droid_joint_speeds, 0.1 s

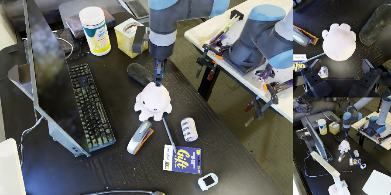R joints -201 -89 121 -123 -90 20, 463 -32 200, 1 0 -100, -65 -76 -1, 85. Camera 737 329 718, -29 -48 -82, -84 54 -2

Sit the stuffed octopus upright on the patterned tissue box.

[0.00, 0.03, 0.01, -0.04, 0.00, 0.00, 0.00]
